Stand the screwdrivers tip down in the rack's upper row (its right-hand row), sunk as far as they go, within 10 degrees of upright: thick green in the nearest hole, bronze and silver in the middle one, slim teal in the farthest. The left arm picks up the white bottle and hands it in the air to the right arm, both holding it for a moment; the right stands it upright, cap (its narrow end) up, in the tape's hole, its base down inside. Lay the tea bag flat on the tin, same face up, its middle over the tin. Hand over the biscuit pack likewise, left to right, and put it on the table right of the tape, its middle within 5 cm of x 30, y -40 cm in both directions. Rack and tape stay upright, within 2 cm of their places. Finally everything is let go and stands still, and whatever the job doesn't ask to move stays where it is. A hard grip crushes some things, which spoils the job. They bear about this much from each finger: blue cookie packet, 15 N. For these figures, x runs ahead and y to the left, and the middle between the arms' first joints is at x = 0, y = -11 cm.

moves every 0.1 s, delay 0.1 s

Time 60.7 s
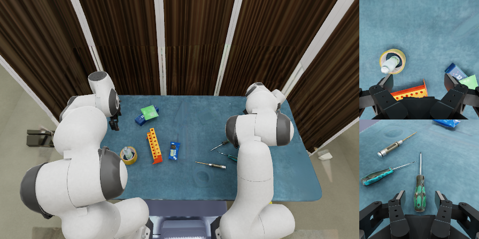C557 R581771395437570465451499587050e567656337 L421729390500600500496500600085e441619282

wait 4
R496506498
R493512496500501500500
R487519493
R482524490
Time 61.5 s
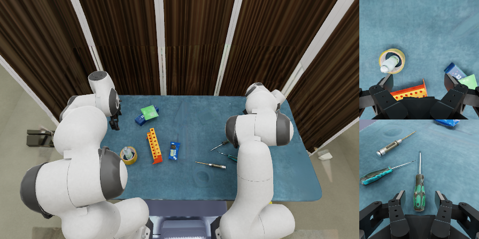C557 R581773395437570466451499587050e566657338 L421728391500600500496500600085e441619282

R481522488
R483519487
R487513489
R490508490
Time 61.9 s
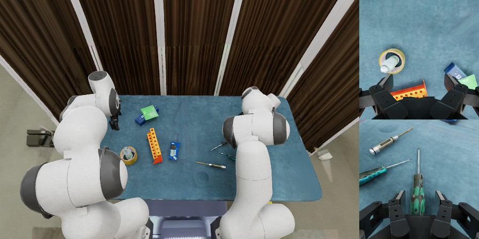C557 R576779393438570465452501588050e565658339 L421728391500600500496500600085e441619282

R492505492e490498498
R493503492e490498498
R495502493
R497502492
